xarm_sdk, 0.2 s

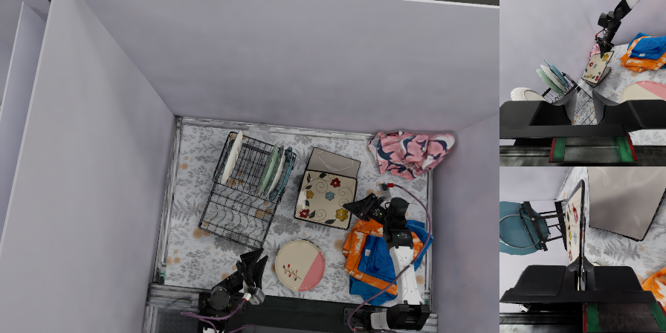R 450 -146 187, 47 69 -54, -20 -52 -83, 6. L 247 165 345, 63 -78 5, -65 -56 -52, 33. Camera 364 219 1533, 15 2 -99, 10 -100 0
right.set_servo_cartesian([450.0, -145.7, 187.0, -123.1, -6.0, -30.5])
right.set_gripper_position(55)
left.set_servo_cartesian([246.8, 165.4, 344.9, -84.6, -58.6, -145.5])
left.set_gripper_position(303)

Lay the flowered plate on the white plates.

right.set_servo_cartesian([510.7, -168.5, 159.3, -121.1, -9.4, -29.6])
right.set_gripper_position(0)
left.set_servo_cartesian([277.3, 194.9, 363.5, -88.4, -70.4, -139.1])
left.set_gripper_position(289)
